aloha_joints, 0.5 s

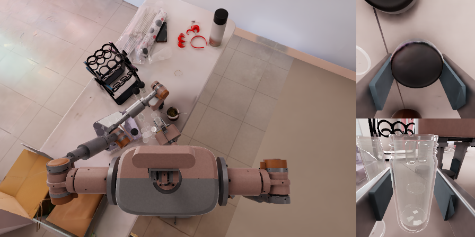R joints 98 -100 -133 -52 25 -26 -23, 395 101 55, 83 55 -5, 55 -83 0, 39. L joints -122 -106 135 -58 -12 91 -102, 514 95 20, -1 -1 -100, 83 -57 0, 44. Camera -43 -42 1355, 33 1 -94, 1 -100 -1
[-2.127, -1.858, 2.361, -1.011, -0.216, 1.595, -1.782, 0.56, 1.708, -1.739, -2.317, -0.904, 0.430, -0.447, -0.408, 0.50]

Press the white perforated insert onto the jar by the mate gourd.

[-2.140, -1.836, 2.406, -0.999, -0.262, 1.571, -1.808, 0.78, 1.708, -1.739, -2.317, -0.904, 0.430, -0.447, -0.408, 0.00]
